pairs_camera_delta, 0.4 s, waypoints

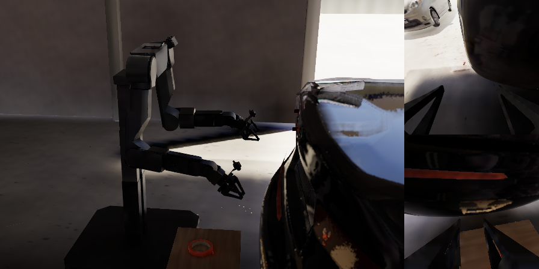R 162 251 1919, 78 62 -6, -27 24 -93, 43. L 293 0 2453, 86 49 16, -10 46 -88, 99. Base. Camera 1590, 0 -94 -34

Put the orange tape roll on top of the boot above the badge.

R: position x=-103 y=+96 z=-54 rotation rx=+5.8 ry=+11.4 rz=+6.1 grip=+1 | base forward=+0 left=+0 turn_left=+0.0
